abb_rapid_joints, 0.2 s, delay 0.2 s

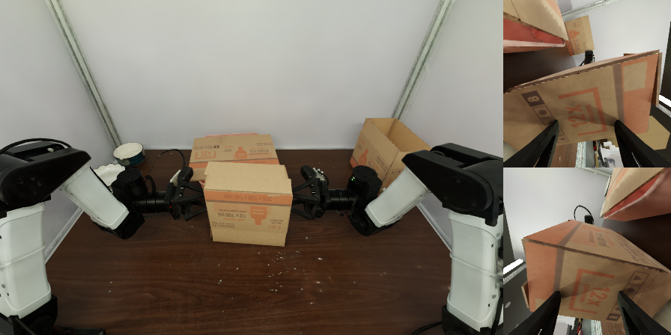R joints 22 119 42 78 -70 76, 307 -110 124, -3 100 0, 25 1 -97, 74. L joints -20 116 36 80 66 -75, 304 125 120, 8 -100 0, -25 -1 97, 74. Camera -113 -14 582, 77 2 -64, 2 -100 0
T_ROB_R: MoveAbsJ [21.6,119.0,41.8,77.8,-70.2,76.4], vmax, fine, tool0;
T_ROB_R: g_MoveTo 73.7;
T_ROB_L: MoveAbsJ [-20.0,116.3,35.8,80.0,65.7,-74.9], vmax, fine, tool0;
T_ROB_L: g_MoveTo 74.0;

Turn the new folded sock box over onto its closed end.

T_ROB_R: MoveAbsJ [24.1,120.8,42.9,77.5,-67.7,77.5], vmax, fine, tool0;
T_ROB_R: g_MoveTo 74.9;
T_ROB_L: MoveAbsJ [-22.6,117.2,36.9,78.1,64.7,-74.9], vmax, fine, tool0;
T_ROB_L: g_MoveTo 75.0;
